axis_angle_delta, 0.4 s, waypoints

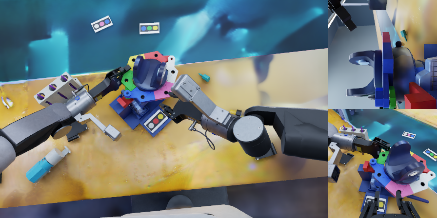R 348 -6 181, 52 64 -57, 75 -66 -6, 32. L 477 111 120, 58 -81 -11, -5 10 -99, 14. Camera 151 -13 854, 25 3 -97, -9 -99 -6

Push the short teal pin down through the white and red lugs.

right position: 1.1 -9.7 -4.5; rotation: -0.19 -0.81 -0.56 3.0; gripper: 3.2
left position: 0.0 0.0 0.0; rotation: 0.78 -0.47 0.41 0.1; gripper: 0.0
